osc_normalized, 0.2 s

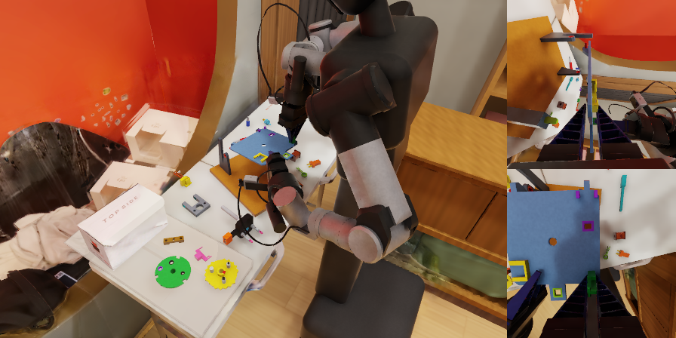R 216 -35 196, 11 -1 -99, -25 -97 -2, 14. L 246 64 179, 71 -69 -15, 15 -6 99, 21. Camera -172 843 942, 38 -62 -68, -85 -53 0

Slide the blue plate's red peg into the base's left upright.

[0.000, 0.000, 0.000, 0.000, 0.000, 0.000, 1.00, 0.005, -0.004, -0.001, 0.000, 0.000, 0.000, 0.66]
